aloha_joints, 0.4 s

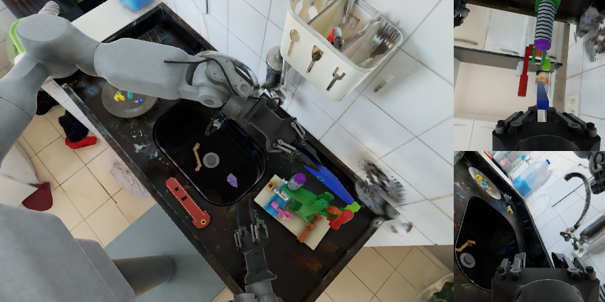R joints 39 16 -126 116 1 23 32, 406 -108 332, 55 81 -18, 59 -23 78, 46. L joints -22 -57 59 -86 100 -12 -27, 551 -165 518, 15 -95 -26, 98 18 -10, 14. Camera 293 -157 1080, 23 25 -94, 73 -68 0
[-0.381, -0.999, 1.026, -1.508, 1.744, -0.212, -0.467, 0.16, 0.674, 0.271, -2.192, 2.017, 0.022, 0.406, 0.556, 0.52]

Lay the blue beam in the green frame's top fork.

[-0.340, -1.076, 1.043, -1.429, 1.845, -0.113, -0.509, 0.00, 0.674, 0.271, -2.192, 2.017, 0.022, 0.406, 0.556, 0.53]
